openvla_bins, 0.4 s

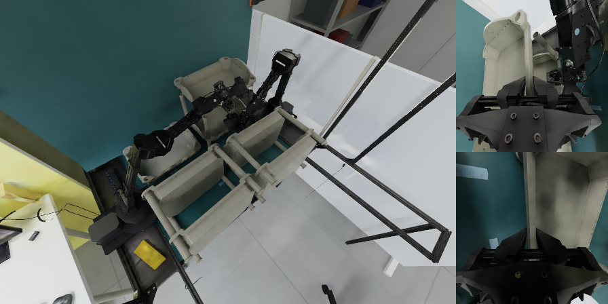R 15 -143 1085, -46 33 83, -56 -83 2, 16. L 8 -286 879, 25 -34 91, 47 86 19, 17. Camera 867, 0 -56 -83

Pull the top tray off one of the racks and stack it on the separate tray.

134 126 120 128 130 128 129 123 127 111 115 127 125 0
